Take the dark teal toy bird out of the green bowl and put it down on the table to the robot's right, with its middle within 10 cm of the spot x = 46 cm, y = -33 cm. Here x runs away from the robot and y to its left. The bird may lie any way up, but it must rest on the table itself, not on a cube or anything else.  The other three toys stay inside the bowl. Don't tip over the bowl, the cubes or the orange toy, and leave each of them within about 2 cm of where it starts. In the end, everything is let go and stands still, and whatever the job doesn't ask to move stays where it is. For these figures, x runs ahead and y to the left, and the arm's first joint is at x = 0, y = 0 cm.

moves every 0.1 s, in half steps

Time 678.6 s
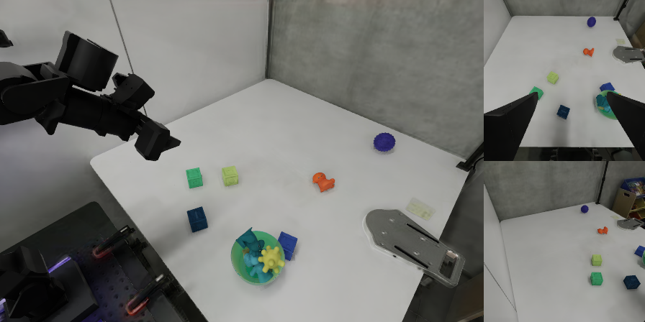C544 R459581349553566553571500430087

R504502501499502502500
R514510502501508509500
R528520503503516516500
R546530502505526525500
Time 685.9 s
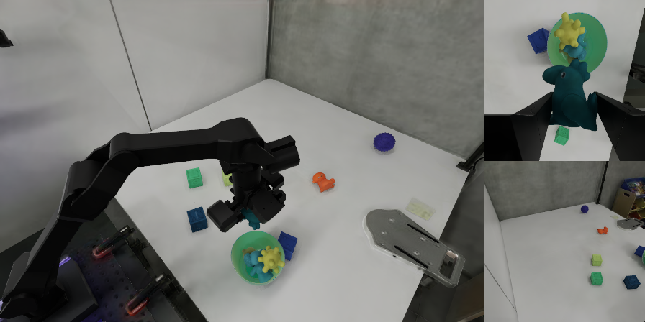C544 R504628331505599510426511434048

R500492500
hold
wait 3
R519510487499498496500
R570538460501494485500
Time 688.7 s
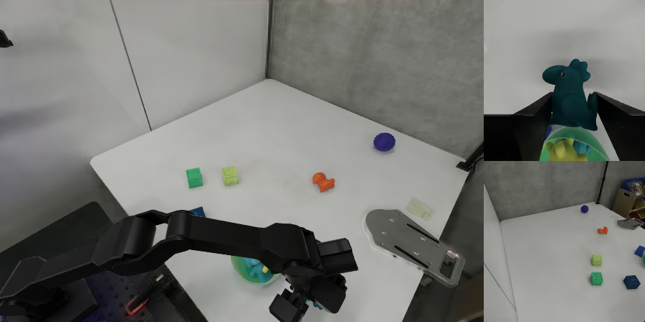C544 R541659296532595505439525424048

R502530501
R499530502
R502528501
R500530500499500502500
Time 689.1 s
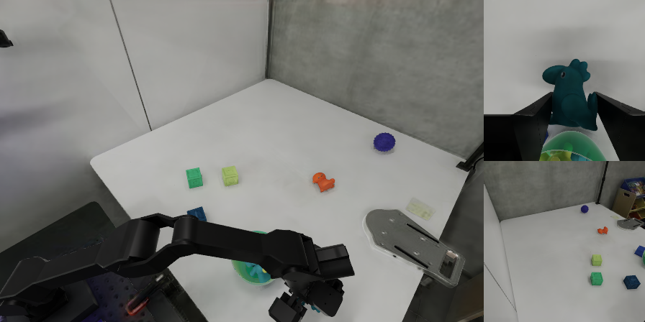C544 R541664296532595505439524424048

R500530500
R501530498499500504500
R501532498
R500532500
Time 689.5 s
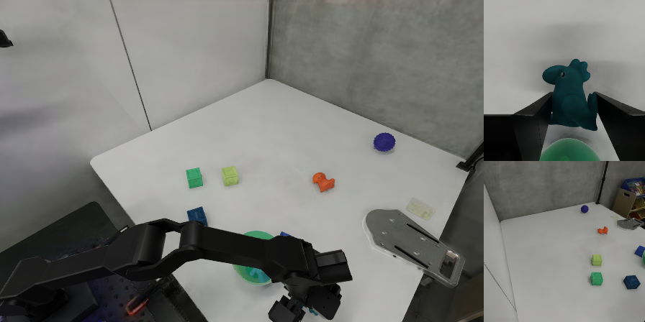C544 R541670296530595505439523424048

R500532500
R502530501499500502500
R500530500
R500522500
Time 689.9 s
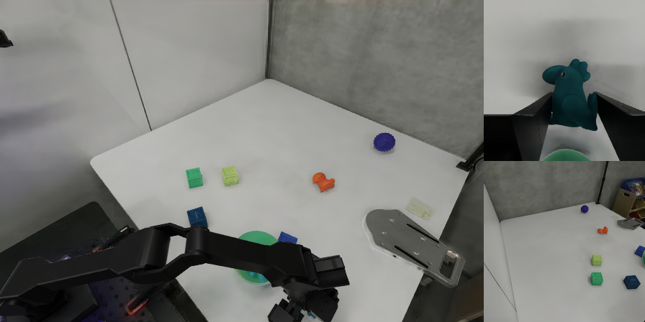C544 R541676296529596505439522424048

R498518499
R500508500500500500528
R500504500500500500528
R500502500500500500518
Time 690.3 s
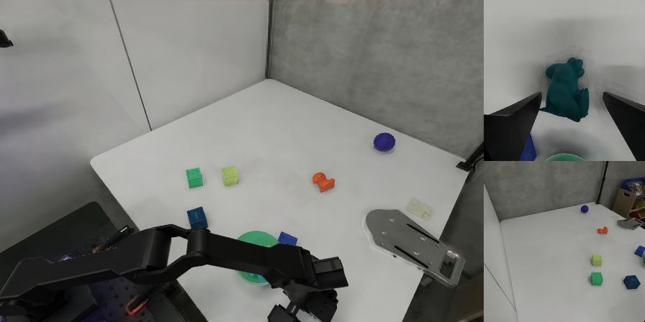C544 R541677296529596505439522424078

hold
hold
hold
hold
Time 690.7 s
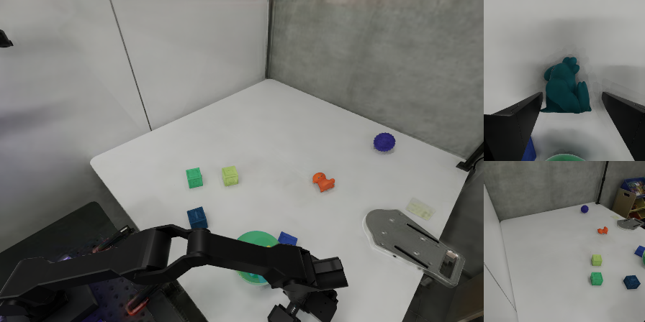C544 R541677296529596505439522424075

R496488499500500500511
R492478498499500502511
R492470499500500500505
R492468499
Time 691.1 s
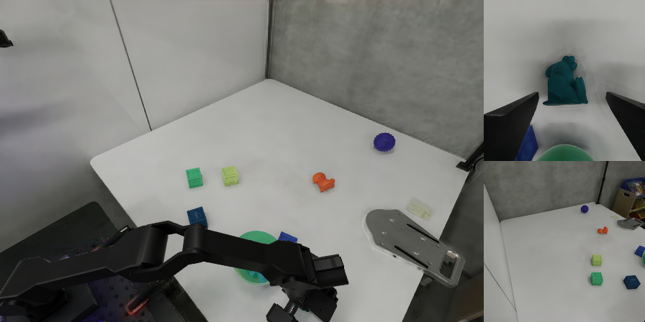C544 R540673296528596505438522424085

R490470499
R492470499
R494470498
R494470498
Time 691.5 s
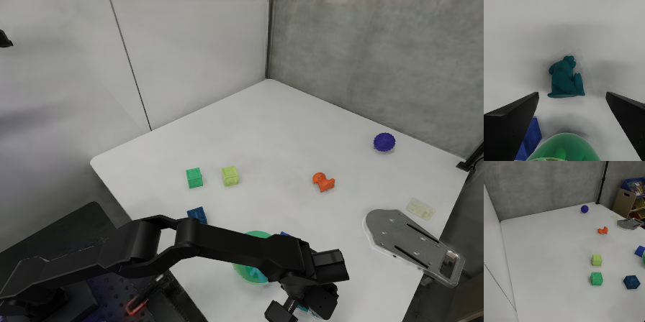C544 R538668296529596505438522424085

R494470498
R494468500
R496468501
R496468501
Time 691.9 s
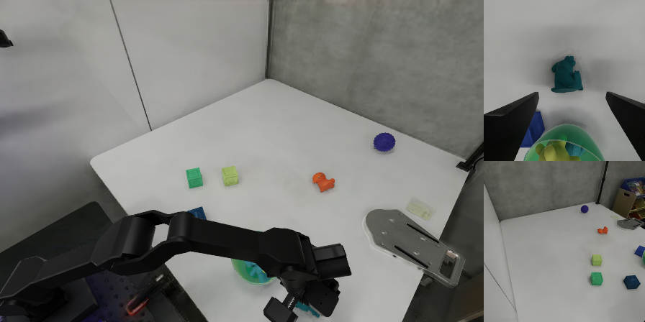C544 R537662296529596505438522424085

R498480499
R500492500
hold
hold
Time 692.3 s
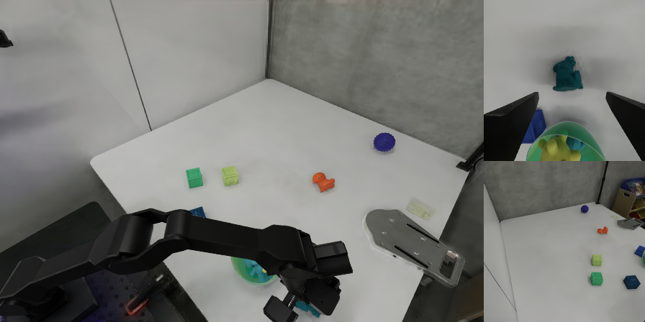C544 R537660296529596505438522424085

hold
hold
hold
hold
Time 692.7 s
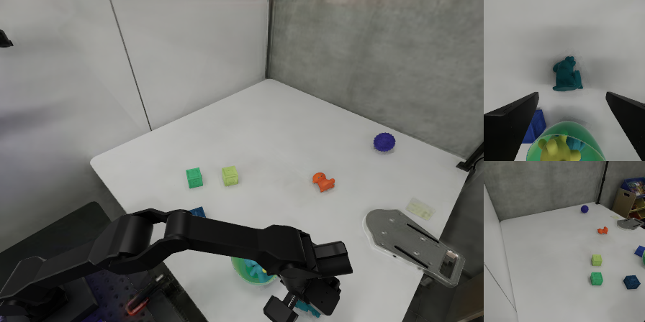C544 R537660296529596505438522424085

hold
hold
hold
hold
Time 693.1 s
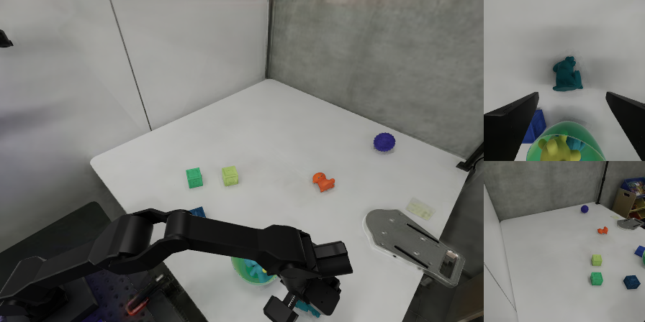C544 R537660296529596505438522424085

hold
hold
hold
hold
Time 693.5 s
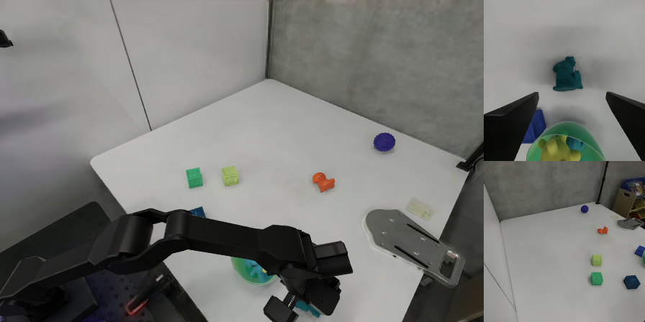C544 R537660296529596505438522424085

done
